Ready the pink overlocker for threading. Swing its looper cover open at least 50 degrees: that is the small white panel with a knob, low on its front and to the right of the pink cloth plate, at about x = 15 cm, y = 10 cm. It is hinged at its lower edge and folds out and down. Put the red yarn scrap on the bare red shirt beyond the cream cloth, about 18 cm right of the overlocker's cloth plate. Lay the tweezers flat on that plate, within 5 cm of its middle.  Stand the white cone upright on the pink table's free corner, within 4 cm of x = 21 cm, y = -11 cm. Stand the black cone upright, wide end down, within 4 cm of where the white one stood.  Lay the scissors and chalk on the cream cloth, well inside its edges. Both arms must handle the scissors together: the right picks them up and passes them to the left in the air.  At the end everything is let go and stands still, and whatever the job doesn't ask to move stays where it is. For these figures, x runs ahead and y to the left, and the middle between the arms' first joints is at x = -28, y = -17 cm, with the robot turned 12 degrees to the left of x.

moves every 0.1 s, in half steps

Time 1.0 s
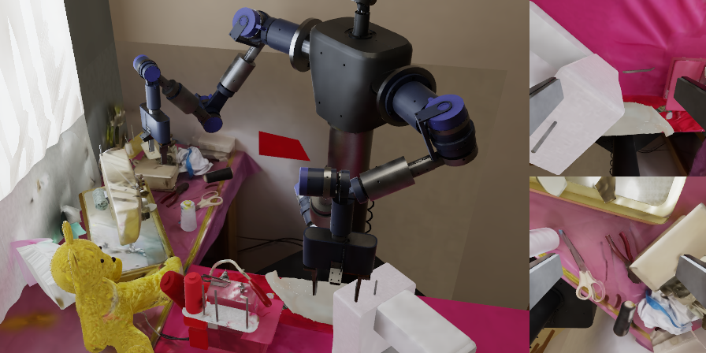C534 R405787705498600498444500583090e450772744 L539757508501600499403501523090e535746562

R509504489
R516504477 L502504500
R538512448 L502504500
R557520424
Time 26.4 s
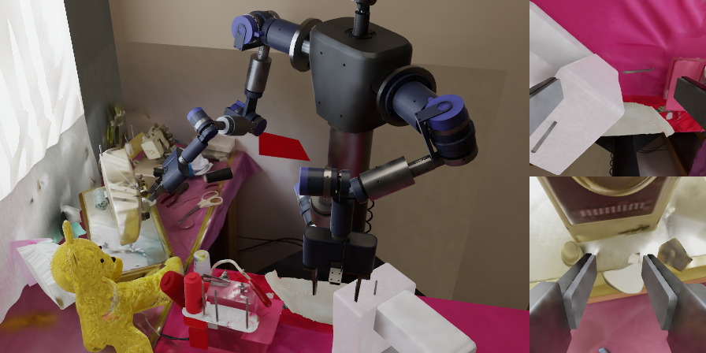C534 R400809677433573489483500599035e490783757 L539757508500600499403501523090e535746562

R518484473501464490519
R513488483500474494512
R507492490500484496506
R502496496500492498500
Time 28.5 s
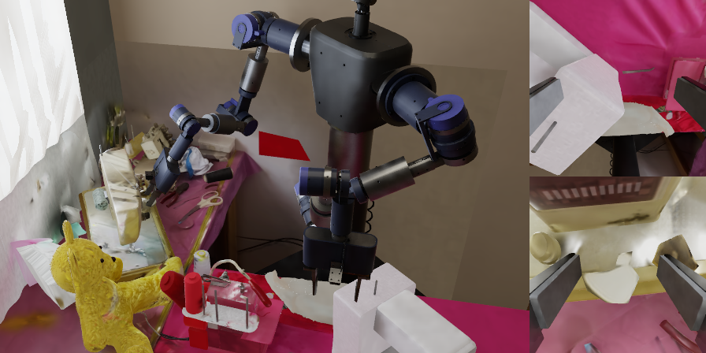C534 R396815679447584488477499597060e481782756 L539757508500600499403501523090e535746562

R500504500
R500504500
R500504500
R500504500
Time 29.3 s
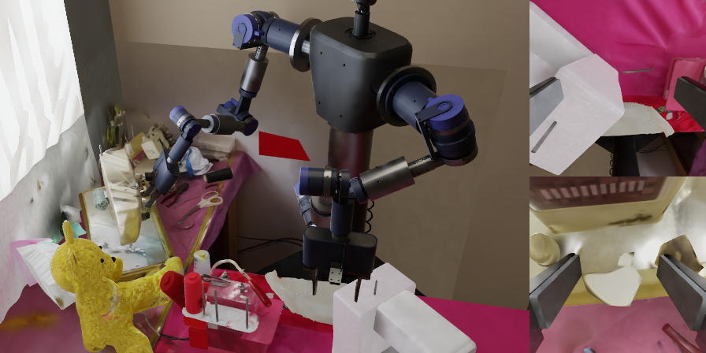C534 R396815679446583488477499597060e482782757 L539757508500600499403501523090e535746562

R500500500
hold
R500500500
R502498500
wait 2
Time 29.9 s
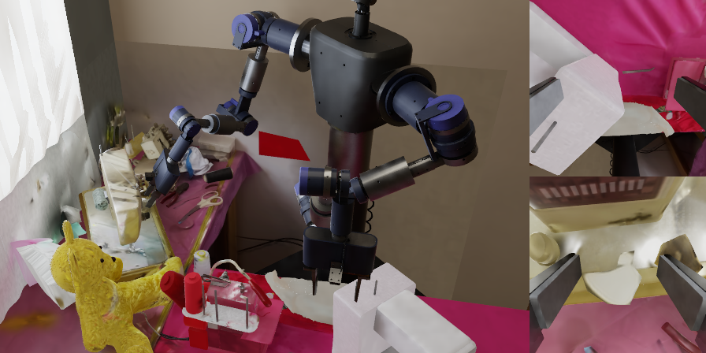C534 R396815679446583488477499597060e481782757 L539757508500600499403501523090e535746562

R500500500500500500495
R500500500500500500495
R500500500500500500495
R500500500500500500495
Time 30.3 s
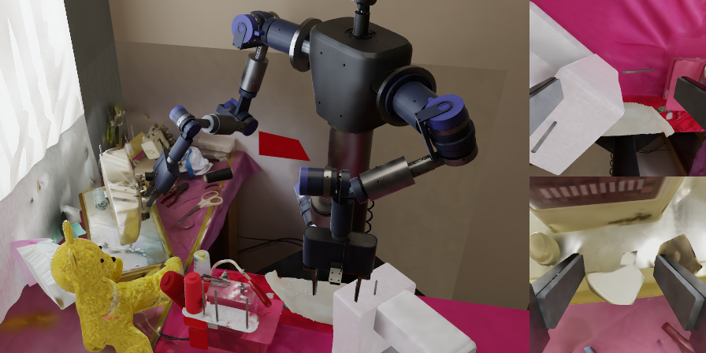C534 R396815679446583488477499597054e481782757 L539757508500600499403501523090e535746562

R500500500500500500495
R500500500500500500495
R500500500500500500495
R500500500500500500495
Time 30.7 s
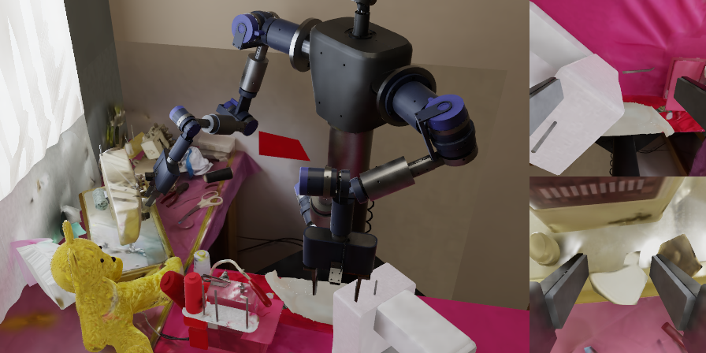C534 R396815679446583488477499597048e481782757 L539757508500600499403501523090e535746562

R500500500500500500495
R500500500500500500495
R500500500500500500495
R500500500500500500507
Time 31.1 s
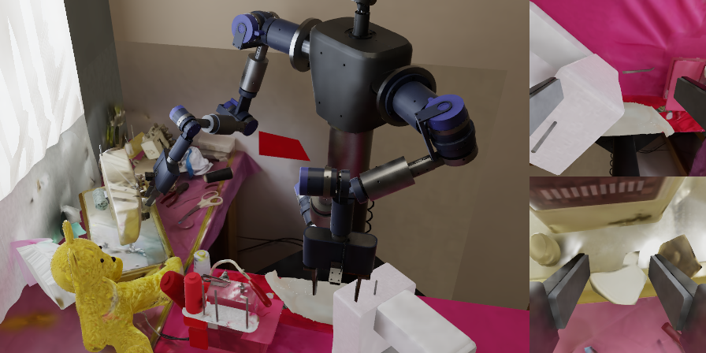C534 R396815679446583488477499597046e481782757 L539757508500600499403501523090e535746562

hold
hold
hold
hold
R512488503
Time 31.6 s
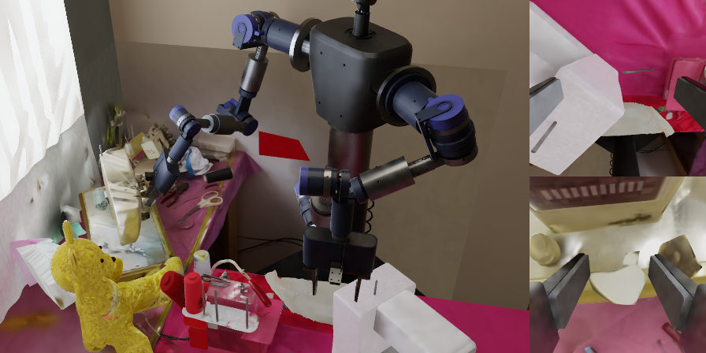C534 R396815679446583488477500597046e481782757 L539757508500600499403501523090e535746562

R522474505
R557466488500490498500
R586462470498480498500
R605468451498472496500
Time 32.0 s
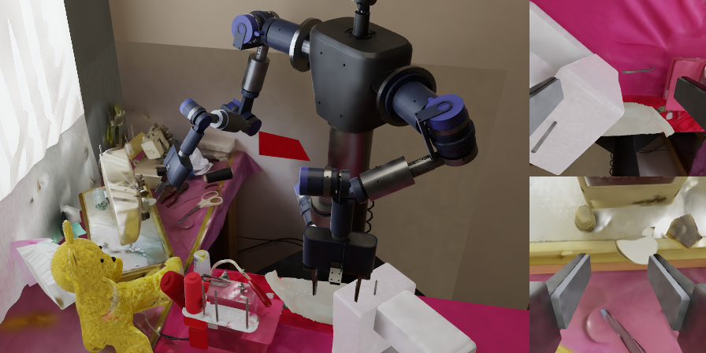C534 R410808675449584482468500595044e485783757 L539757508500600499403501523090e535746562

R612476439498466494507
R613484431498466494500
R611488429498466496500
R611494423498466498500
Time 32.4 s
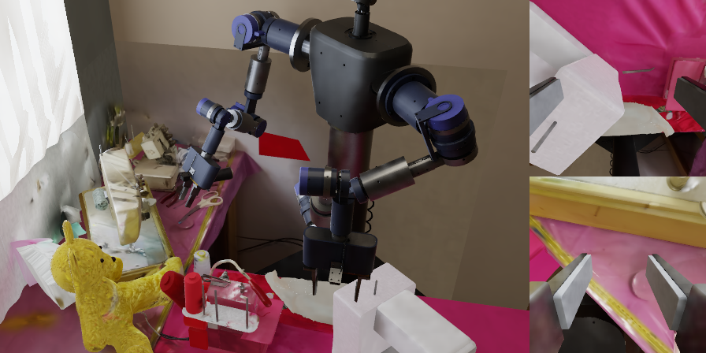C534 R431806663457586472448502585042e490783755 L539757508500600499403501523090e535746562

R609502421498468500507
R606508419498468500500
R604512415498468500500
R602516413498470502500
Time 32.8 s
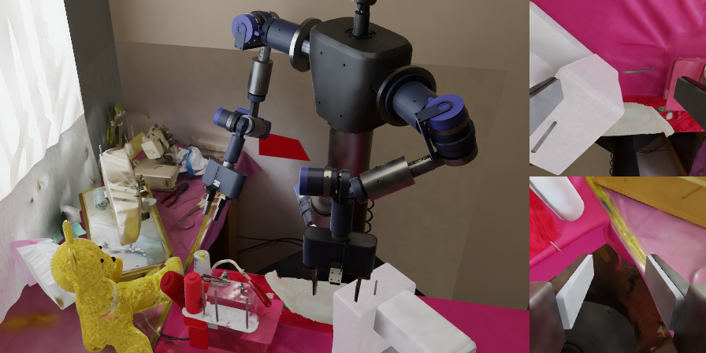C534 R456808644467586460427503568040e496783749 L539757508500600499403501523090e535746562

R600518412498470504507
R598518412498470504500
R598520412498470504500
R598520410498470504500
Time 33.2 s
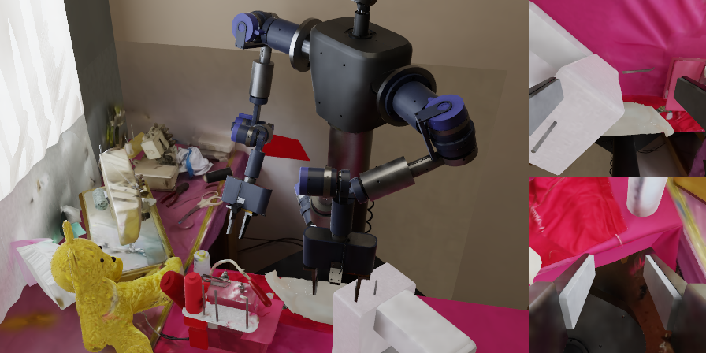C534 R477813625474584453414502551038e499783742 L539757508500600499403501523090e535746562

R600520412498470504507
R600518412498468502500
R600520412498468502500e488490443
R600522412498468502500e482488437
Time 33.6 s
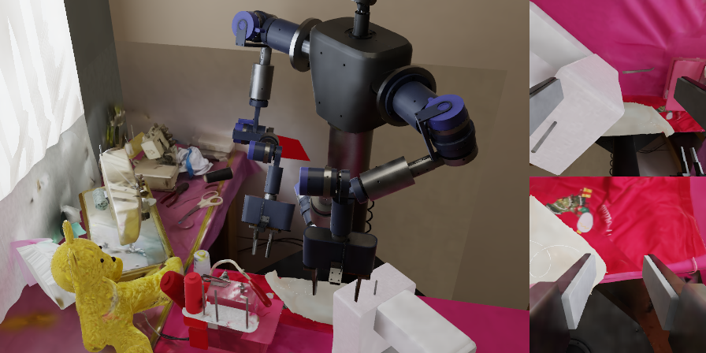C534 R498818607484583447404501529036e499781730 L539757508500600499403501523090e535746562

R598522412500466502507
R600522414500464502500
R602522415500462500500
R596522420500464500500e483470421
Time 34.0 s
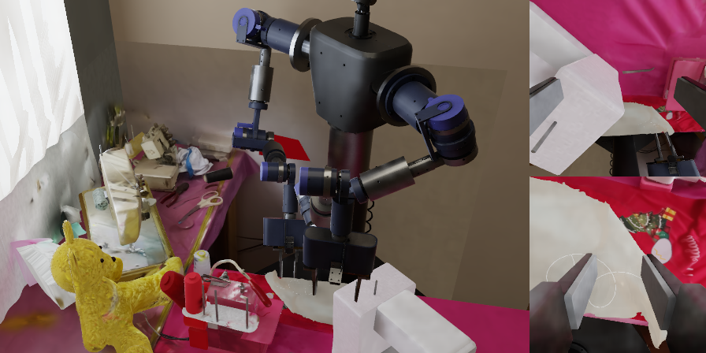C534 R516823592497583445400500506035e499778718 L539757508500600499403501523090e535746562

R589520424500466500500e481464419
R568516440502474500500
R551510457500482500500
R536512470500488500500
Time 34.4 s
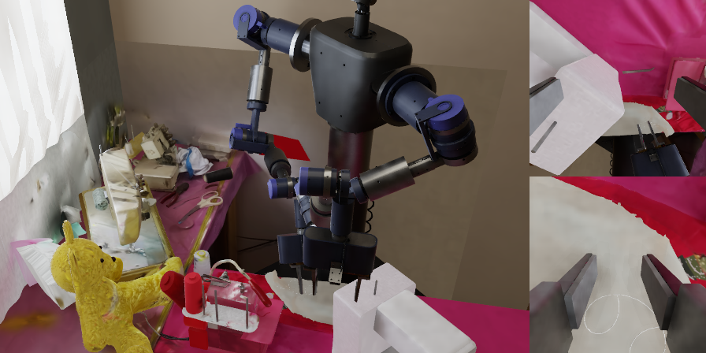C534 R532827579508584446401500485034e497771704 L539757508500600499403501523090e535746562

R524516478500492500500e484482469
R517520481500494500500e478486472
R509524483500494502500
R507524488
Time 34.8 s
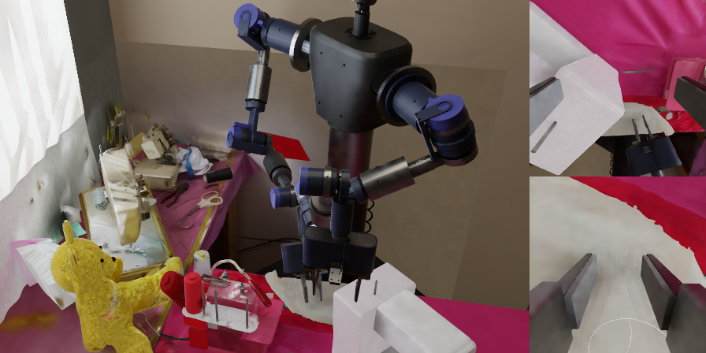C534 R535832575510584447402500481034e495769699 L539757508500600499403501523090e535746562

R505522492
R502512496
Re488498495
Re486498497
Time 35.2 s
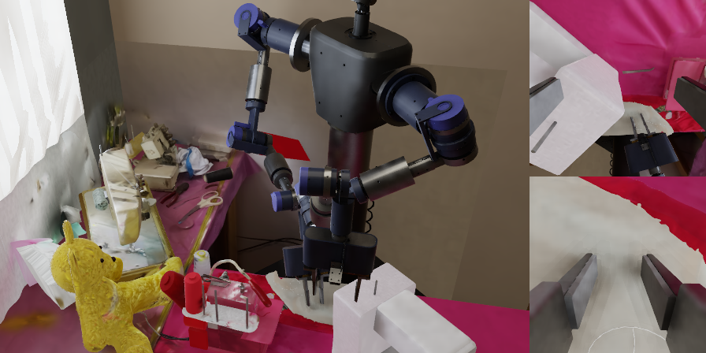C534 R536833574511584447402500480034e496768698 L539757508500600499403501523090e535746562

hold
hold
hold
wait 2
R497486508500500500514
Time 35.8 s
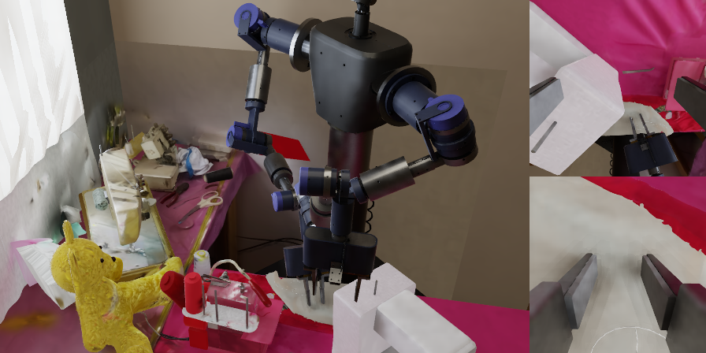C534 R537833574511584446402500480039e495768698 L539757508500600499403501523090e535746562

R495472516
R478450537500504498496
R458432555500508498492
R427444569498514500500e436528558
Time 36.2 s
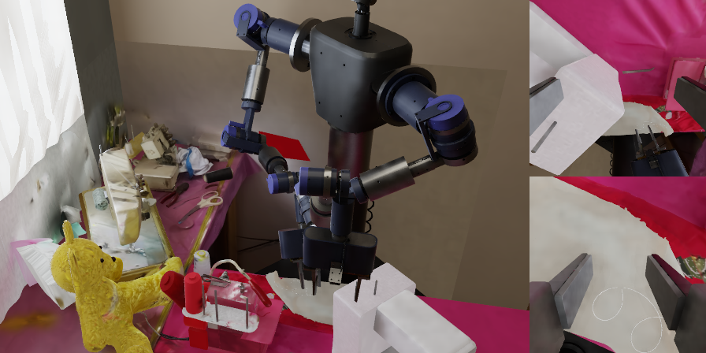C534 R531821582510583445401501484042e489772704 L539757508500600499403501523090e535746562

R409460578498518500500e429530569
R398470581498522500500
R400468580498524498500
R398472581498526498500
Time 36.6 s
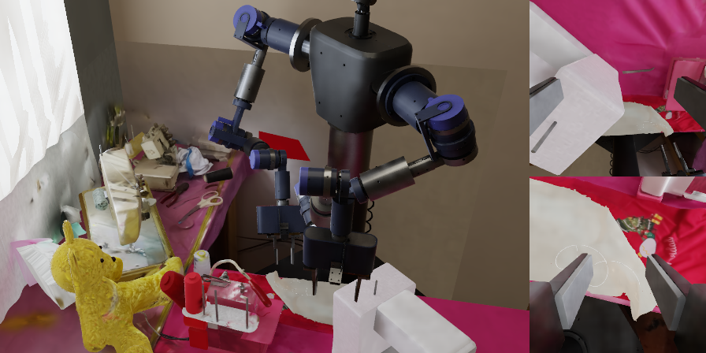C534 R511813599501582443400502500041e478777719 L539757508500600499403501523090e535746562

R396474579498530500500
R396478581498536502500
R396480581498542502500
R396484581498546502500
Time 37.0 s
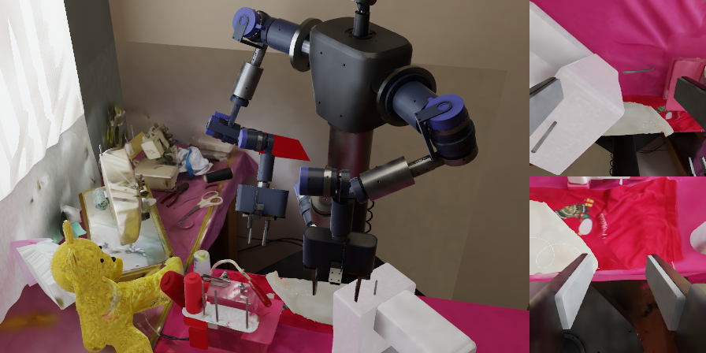C534 R489808615485581443404502529041e475781734 L539757508500600499403501523090e535746562

R396484579498548502500e522514560
R396488581500552504500e531512550
R396490581500556504500
R398490579498554504500
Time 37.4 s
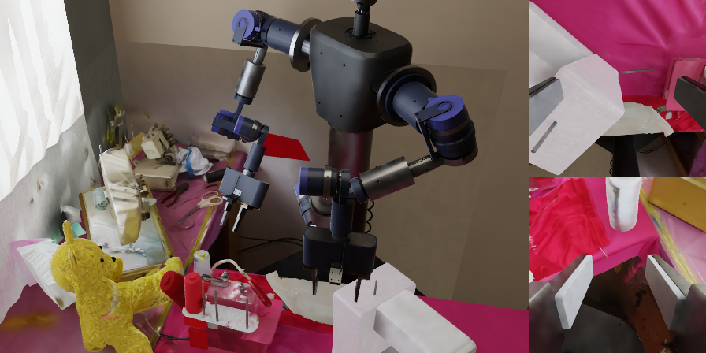C534 R467805632462580453423501563041e479783744 L539757508500600499403501523090e535746562

R398490581498554502500
R396492581500552502500
R395494579500548504500
R395496579498544504506e507500522
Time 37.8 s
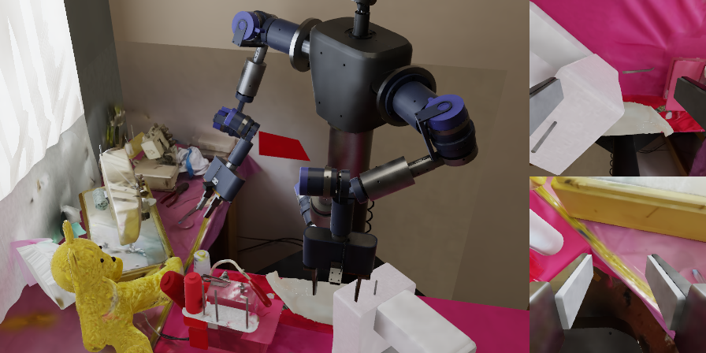C534 R444804649446578470451500587043e480783748 L539757508500600499403501523090e535746562

R395498579498542502506e503500520
R396502579500540502510
R395504577500536502508
R395506575500530502511
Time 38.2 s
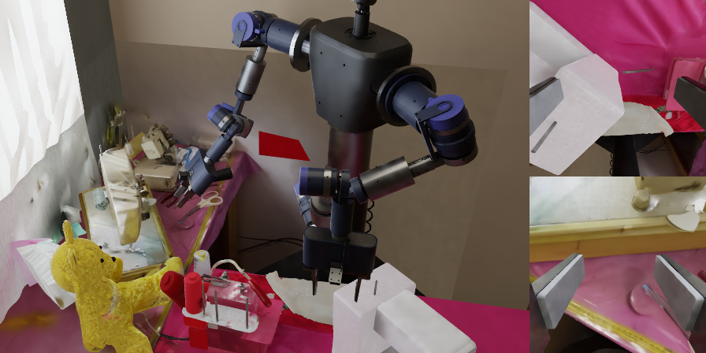C534 R422804665438577485477500597058e478782753 L539757508500600499403501523090e535746562

R395508575500528502509
R409510566500524502509
R424508557500518500507
R447506539500512500500
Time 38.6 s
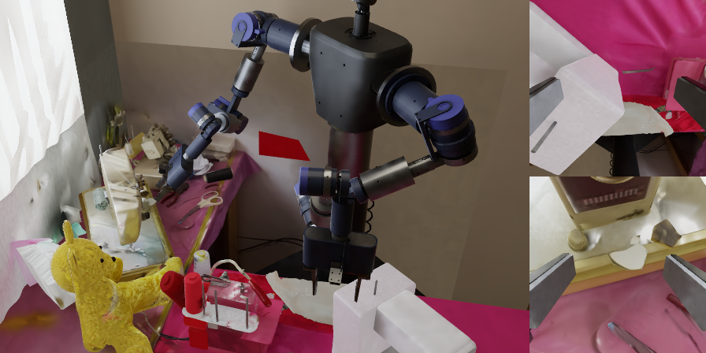C534 R404806678436577495493500600069e473781758 L539757508500600499403501523090e535746562

R466502524500508502500
R485502509
R496500502
hold
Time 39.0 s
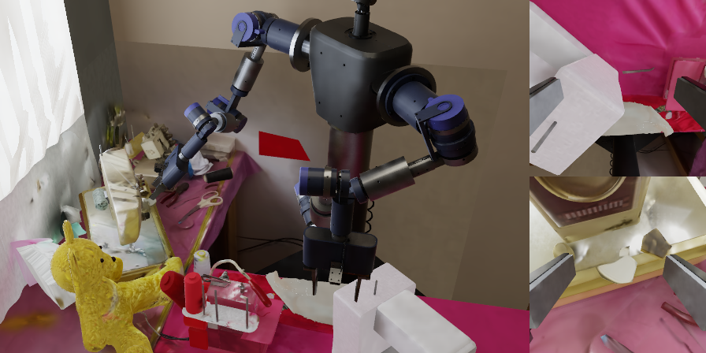C534 R402806680436577497495500600069e472781758 L539757508500600499403501523090e535746562

hold
R498506500500508498500
R494512498500516498500
R490518495500526496491
R490524495500534496491
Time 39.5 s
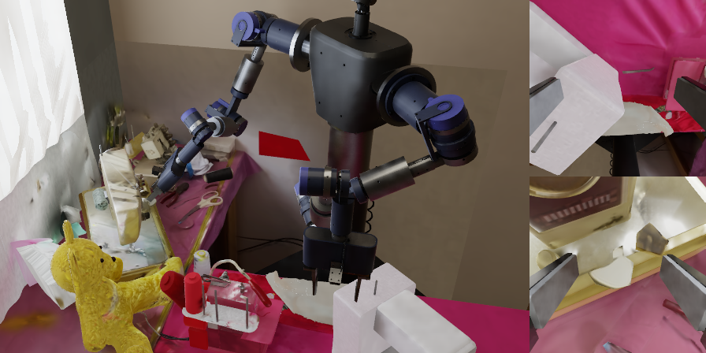C534 R400809681437578505507499600064e472781754 L539757508500600499403501523090e535746562

R492520493498528496493
R492516493498520498495
R492518497500512498500
R494518500500506498500
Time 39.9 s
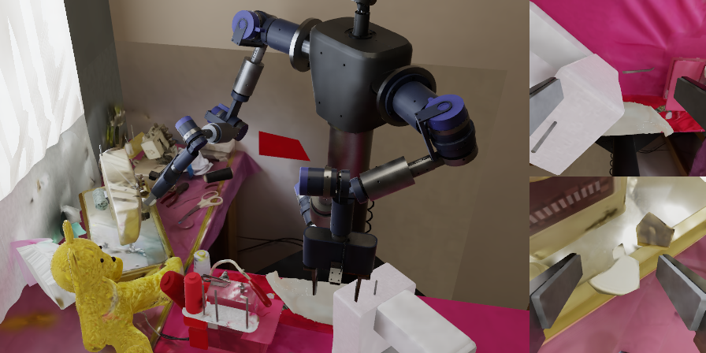C534 R398814680441579515524499597058e473781745 L539757508500600499403501523090e535746562

R496510500
hold
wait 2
R500502500
R500504500
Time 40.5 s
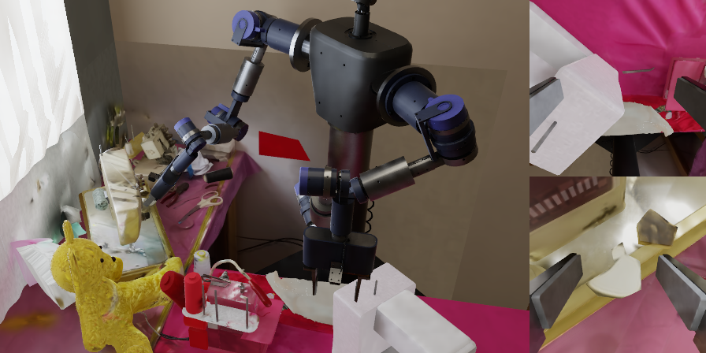C534 R398815680441579515525500597058e473781745 L539757508500600499403501523090e535746562

hold
R500504500
R500506500
R500504500
R500504500
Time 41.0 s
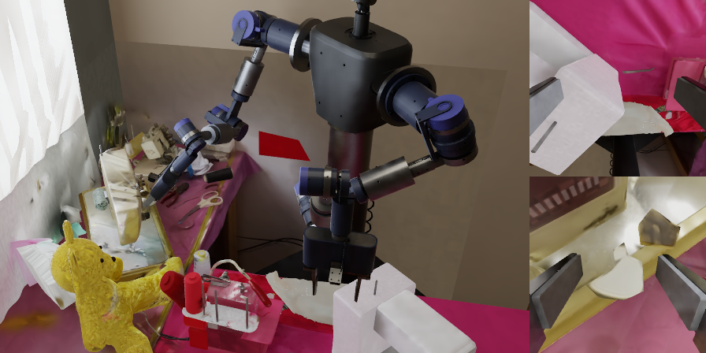C534 R397815680441579515525500597058e473781745 L539757508500600499403501523090e535746562

R500500500
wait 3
R500502500
hold
R500502500500500500495
R500502500500500500495
R500500500500500500495
R500500500502500500495
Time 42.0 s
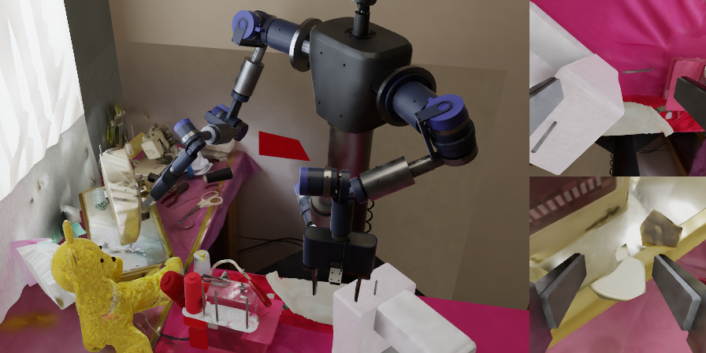C534 R397815680440579515525500597052e473781745 L539757508500600499403501523090e535746562

R500502500502500500495
R500500500500500500495
R500500500500500500495
R500500500500500500495
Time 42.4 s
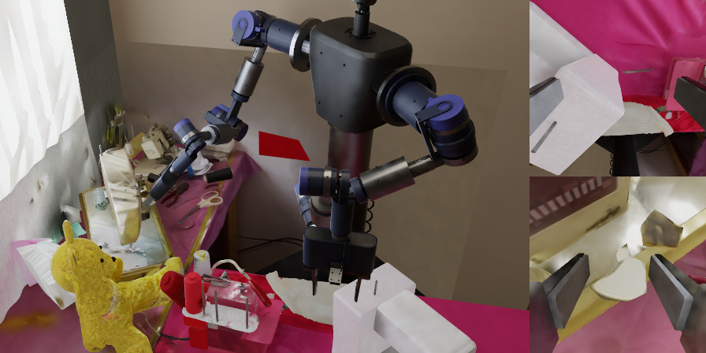C534 R397815679440579515525500597046e473781744 L539757508500600499403501523090e535746562

R500500500500500500495
R500500500500500500495
R500500500500500500495
R500500500500500500507
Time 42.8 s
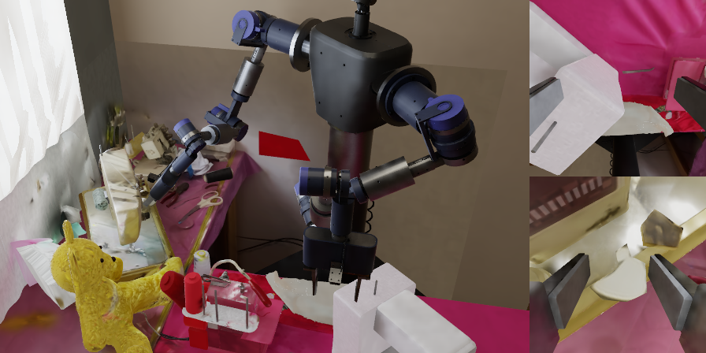C534 R397815679440579515525500597046e473781744 L539757508500600499403501523090e535746562

hold
hold
hold
R510486497
R520472495
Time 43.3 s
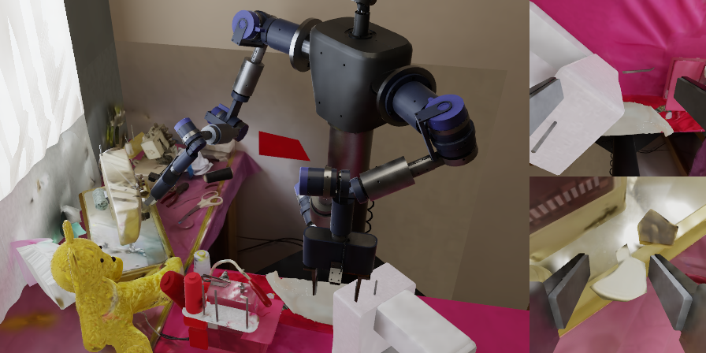C534 R398814680441579516525500597046e473781744 L539757508500600499403501523090e535746562

R522472493
R522476493
R512486495
R504496498
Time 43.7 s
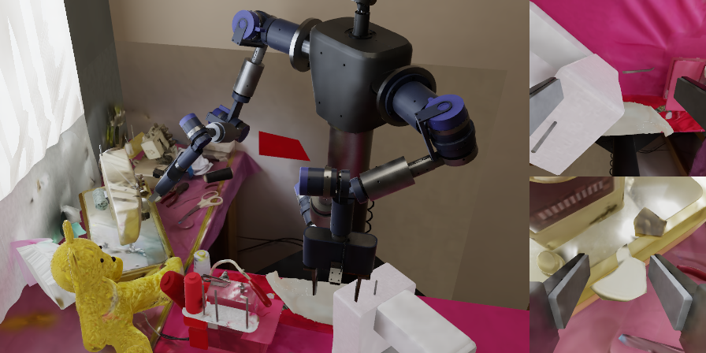C534 R402810679441579516525500597046e474781743 L539757508500600499403501523090e535746562

hold
hold
R515496493500494500500
R529494486500486500500
R560490472500472500500
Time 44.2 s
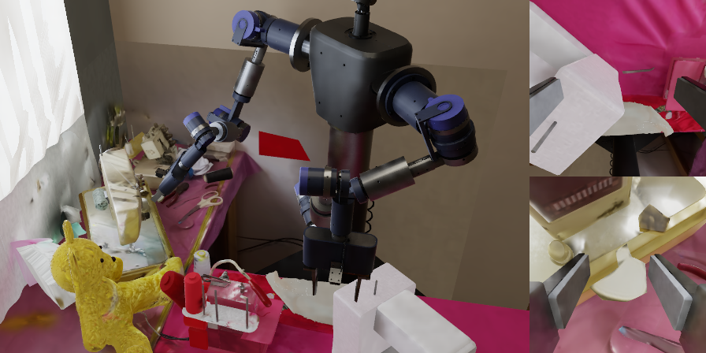C534 R406808676439579511518500598046e476782744 L539757508500600499403501523090e535746562

R587486460500458500500
R606488449500450500500
R614488445500448500500
R614490439500448500500
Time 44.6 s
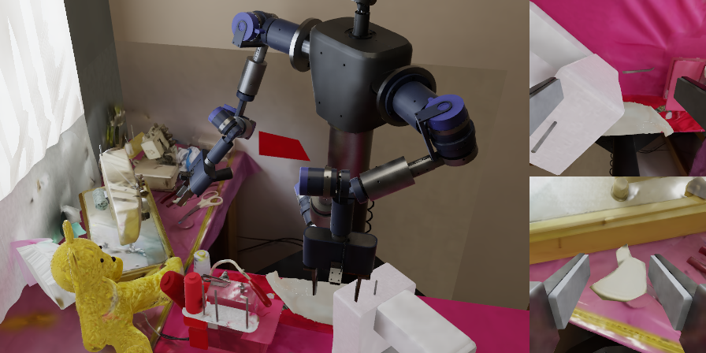C534 R428806665439579489481499598046e481783751 L539757508500600499403501523090e535746562

R611494435500448500500
R609498431498450500500
R607502427498450500500
R603506423500452498500
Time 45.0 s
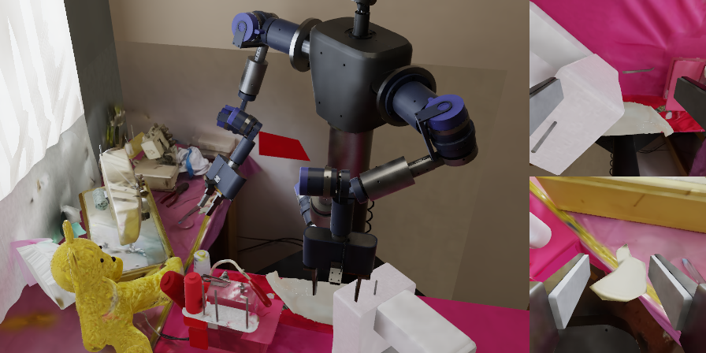C534 R451806651448579467446499584046e483783753 L539757508500600499403501523090e535746562

R602508421500452500500
R598510416500452500500
R596514414500454500500e508500472
R596516414498454500500e510500467
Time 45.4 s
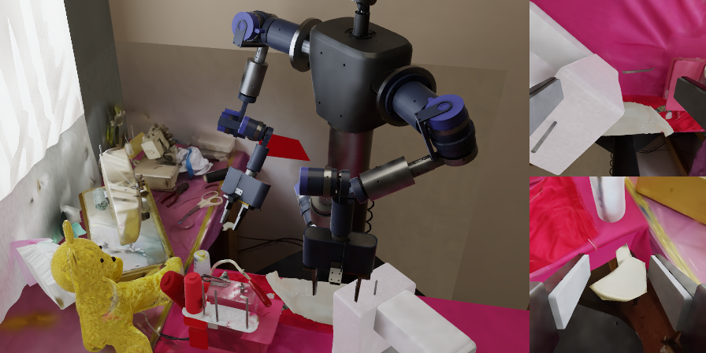C534 R469808636460579454423499564046e484784749 L539757508500600499403501523090e535746562

R598516412498454498500
R594516414500456500500
R594516414500458500500
R596518414500460500500
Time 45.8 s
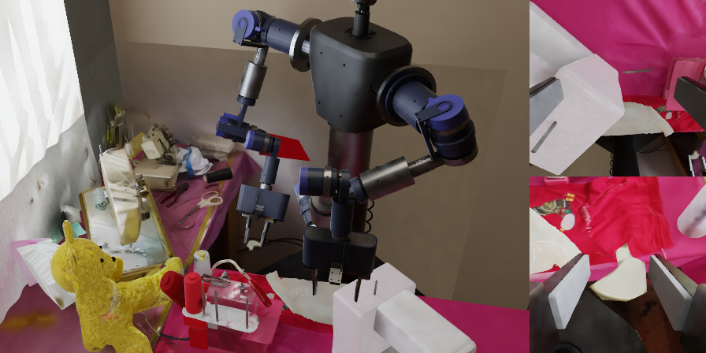C534 R492813615480579442405499532046e483783738 L539757508500600499403501523090e535746562

R596520414500460500500
R596522414498462498500
R594524416498466498500
R594528418500470500500e523482429
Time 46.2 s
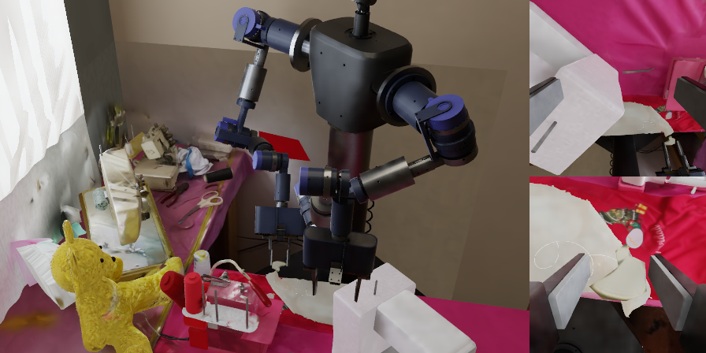C534 R509818600495579439400500508046e483780726 L539757508500600499403501523090e535746562

R596530418500472500500
R589528426500474500500
R579524431498478500500
R558518448498484500500
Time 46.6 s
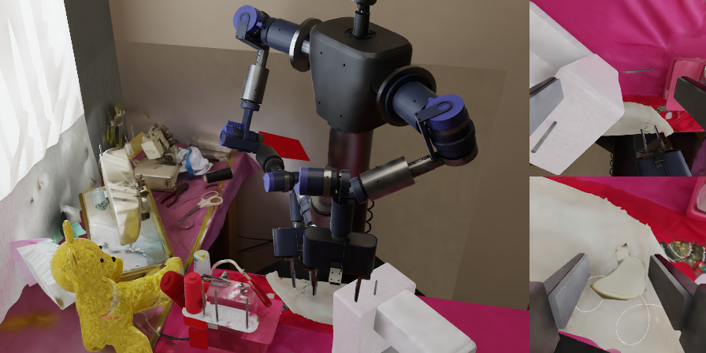C534 R527825584507579439401500489046e488775712 L539757508500600499403501523090e535746562

R542514465500488498500
R530514474500492498500e500484470
R521516479500494500500e500488476
R513522483
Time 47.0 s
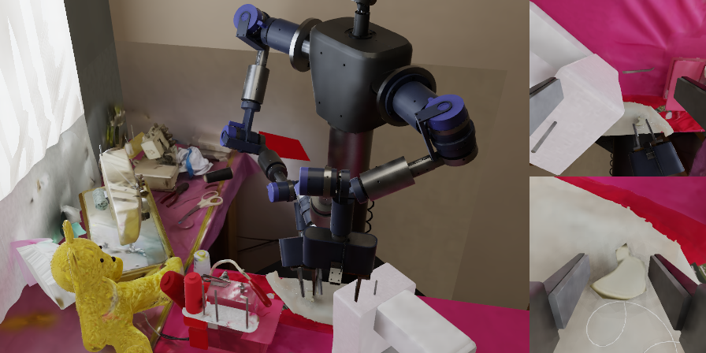C534 R534829578511579440402500482046e490772705 L539757508500600499403501523090e535746562

R511524485
R509524491
R504522494
R502512496
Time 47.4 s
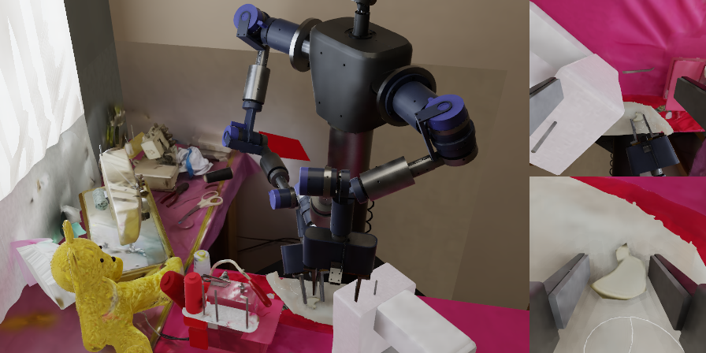C534 R535833576512579440402500482046e491771703 L539757508500600499403501523090e535746562

hold
hold
hold
hold
R500500500500498500514
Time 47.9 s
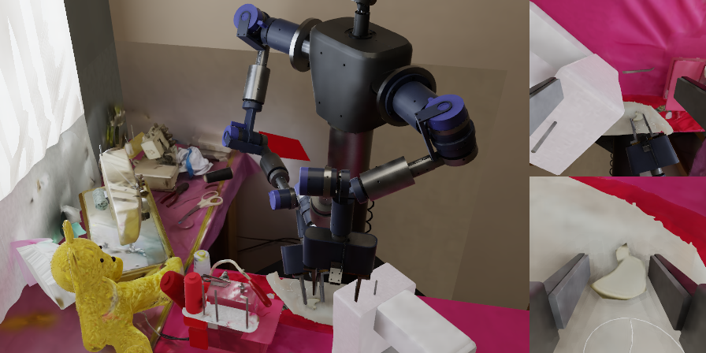C534 R536833575512579440402500481050e491771703 L539757508500600499403501523090e535746562

R500500500500498500512
R498486506
R497474510
R493460522
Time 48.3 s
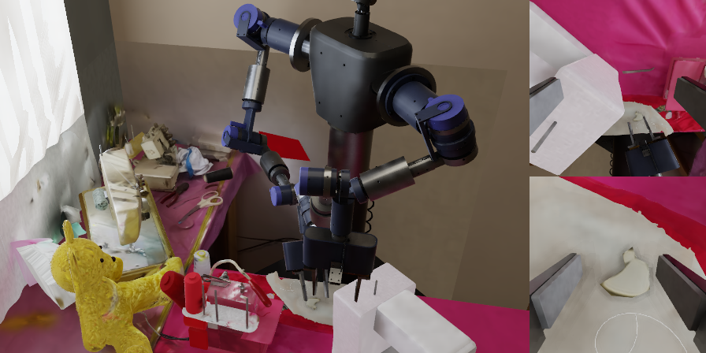C534 R537829577513579440402500480058e490772704 L539757508500600499403501523090e535746562

R490450533
R490460529
R493476520
R497490510
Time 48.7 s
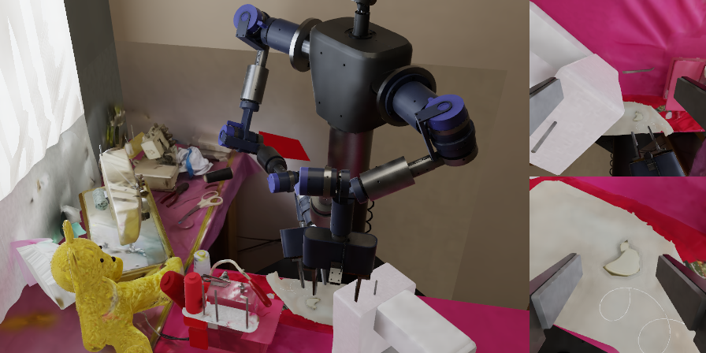C534 R535822582513579440402500480058e488773707 L539757508500600499403501523090e535746562

hold
hold
hold
R489498511504504498500
R478494525508508499500
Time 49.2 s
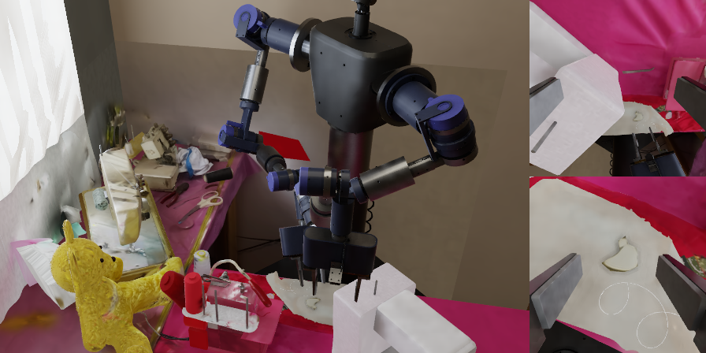C534 R534821584512580441402501482058e487774708 L539757508500600499403501523090e535746562

R452488553516518497500
R431484576522528493500
R418484589526532494500 Le491490509
R414482594530532494500e473504516 Le489488511
